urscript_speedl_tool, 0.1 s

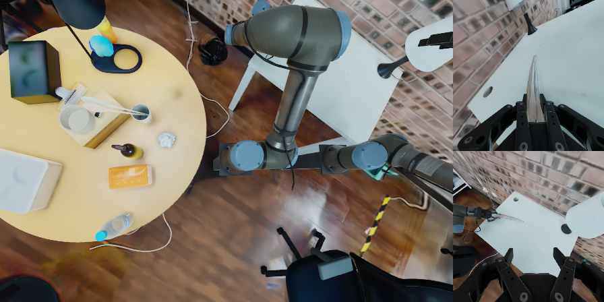R 794 457 443, 0 88 48, 100 0 1, 88. L 503 842 741, 81 57 13, -15 42 -90, 31. Camera 880, 16 98 12, 99 -16 0

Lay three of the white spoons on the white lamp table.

speedl(in_tool([0.000, 0.000, 0.000, 0.00, 0.00, 0.00]), a=5) # right
rq_move(0) # right
speedl(in_tool([0.000, 0.000, 0.000, 0.00, 0.00, 0.00]), a=5) # left
rq_move(163) # left
